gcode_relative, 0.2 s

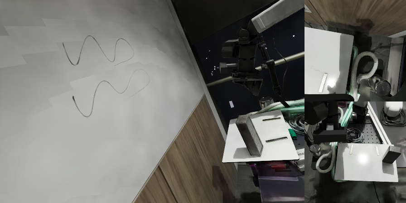R 274 -131 158, 37 -6 -93, 14 -98 12, 65. Camera 237 611 413, 60 -78 -16, -75 -49 -44

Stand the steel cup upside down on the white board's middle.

G91 G1 X-4.0 Y-27.9 Z-4.5 A-2.0 B2.5 C2.6 S64.5
